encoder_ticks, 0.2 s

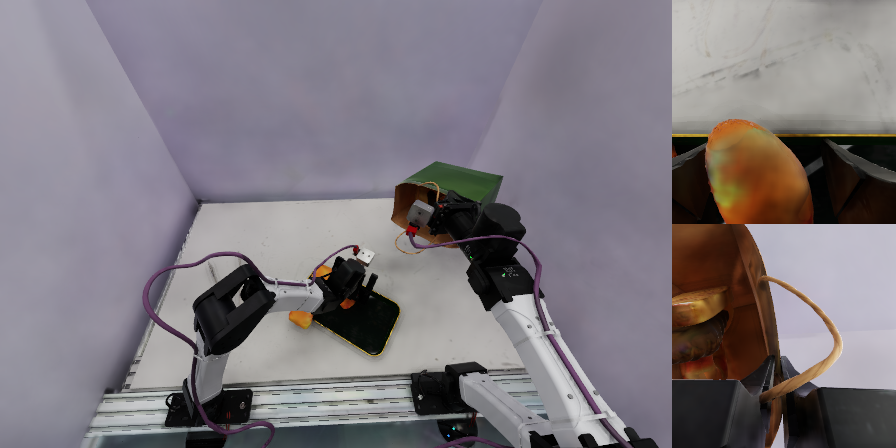R joints 4 55 55 -5 -7 -81, 360 -291 383, 98 20 -8, 12 -16 98, 8. L joints -55 118 66 11 -17 -13, 323 -81 28, 66 -42 -62, -55 -84 -1, 86. Camera -93 -3 819, 65 -3 -76, -4 -100 0
2094,2673,2678,1989,1967,1129,8,1420,3390,2800,2177,1850,1899,86

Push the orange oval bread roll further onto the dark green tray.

2094,2673,2678,1989,1967,1129,0,1427,3427,2856,2152,1864,1906,86
